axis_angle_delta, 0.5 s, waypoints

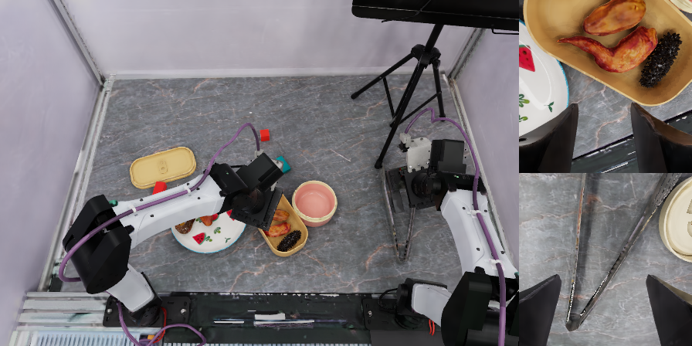R 254 -330 99, 50 5 -87, 22 -97 7, 84. L 197 42 91, 27 -23 -94, -39 -91 11, 48. Camera -169 7 969, 49 3 -87, 1 -100 -3

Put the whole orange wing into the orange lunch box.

right position: 0.0 0.0 0.0
left position: 3.9 12.8 -0.9; rotation: 0.14 -0.01 0.99 40.8; gripper: 4.8
